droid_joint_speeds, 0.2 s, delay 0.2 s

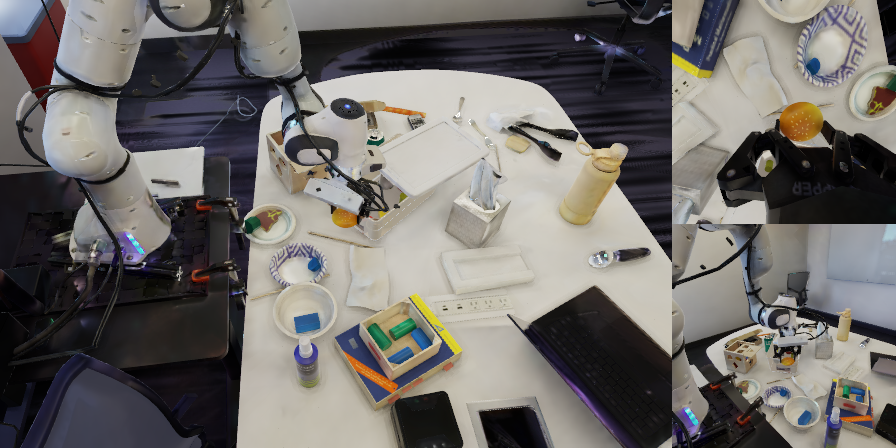R joints 7 32 -3 -135 7 167 -57, 495 31 139, 1 -1 -100, -81 59 -1, 70. Camera 353 -753 1087, 9 62 -78, 99 -14 0

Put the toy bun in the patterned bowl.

[-0.56, -0.07, 0.10, -0.67, -0.73, 0.67, 1.03, 0.66]
